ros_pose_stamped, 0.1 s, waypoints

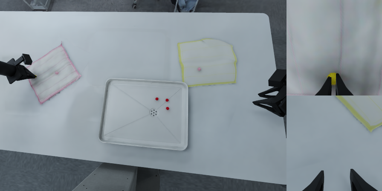R 419 -522 118, 18 24 -95, 79 -61 -1, 34. L 486 493 14, 8 -7 -99, -78 -63 -1, 5. Camera 323 -145 541, 19 8 -98, 8 -99 -7
right_pose: {position: {x: 0.4187, y: -0.5225, z: 0.1179}, orientation: {x: -0.888, y: -0.434, z: -0.135, w: 0.070}}
right_gripper: {position: 0.0337}
left_pose: {position: {x: 0.4859, y: 0.4930, z: 0.0143}, orientation: {x: 0.901, y: -0.431, z: 0.050, w: 0.016}}
left_gripper: {position: 0.0053}

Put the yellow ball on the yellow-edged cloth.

right_pose: {position: {x: 0.4189, y: -0.5219, z: 0.1174}, orientation: {x: -0.888, y: -0.435, z: -0.135, w: 0.070}}
right_gripper: {position: 0.0342}
left_pose: {position: {x: 0.4841, y: 0.4768, z: 0.0470}, orientation: {x: 0.899, y: -0.434, z: 0.047, w: 0.022}}
left_gripper: {position: 0.0000}
